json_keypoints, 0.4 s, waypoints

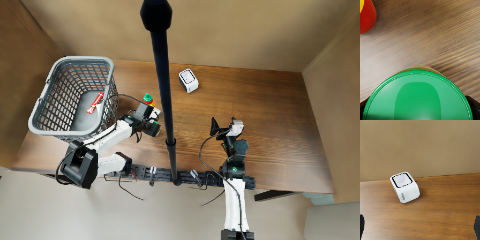R 244 -212 196, 97 23 -2, 22 -96 -18, 102. L 229 143 80, 40 -20 -89, -43 -90 1, 67. Camera -194 -28 988, 47 3 -88, 9 -100 2
{"right": {"points": [127.2, -239.6, 198.1, 230.4, -153.5, 207.1, 257.6, -270.3, 184.7]}, "left": {"points": [180.9, 167.5, 187.6, 210.8, 103.9, 80.9, 248.0, 183.0, 80.0]}}

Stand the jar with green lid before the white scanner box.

{"right": {"points": [127.2, -239.6, 198.2, 230.4, -153.5, 207.3, 257.6, -270.3, 185.0]}, "left": {"points": [175.4, 167.3, 178.3, 205.4, 110.4, 70.1, 237.8, 179.3, 69.7]}}
